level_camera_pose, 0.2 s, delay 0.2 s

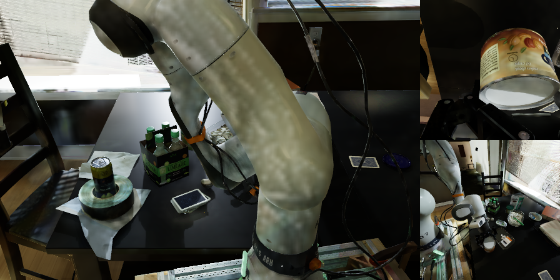R 242 687 831, 56 82 9, -19 2 98, 85. Camera 772, -1 53 85, 100 1 0
R560672458556582509481502598085

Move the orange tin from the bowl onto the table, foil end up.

R561672460558581511481500598044
